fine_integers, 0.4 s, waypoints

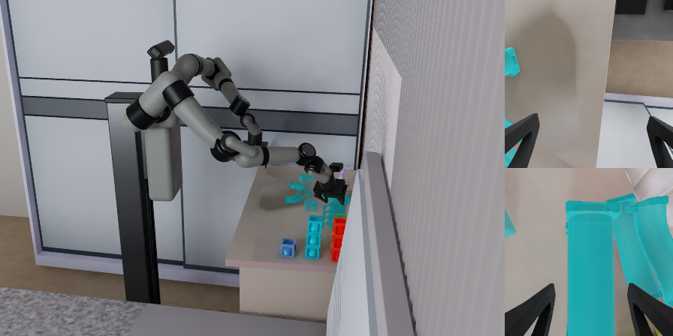R 608 5 90, 29 42 -86, 90 -41 11, 60. L 296 175 159, -3 0 -100, -100 0 3, 89. Camera 480 -1755 855, -9 93 -34, 100 10 0
60794,511,9037,-23804,-15799,-7275,6049,29607,17531,15918,22043,-22040,-306,8939

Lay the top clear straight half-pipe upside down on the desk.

60832,353,8137,-23829,-15778,-7213,5511,29805,17430,16017,22043,-22040,-306,8939
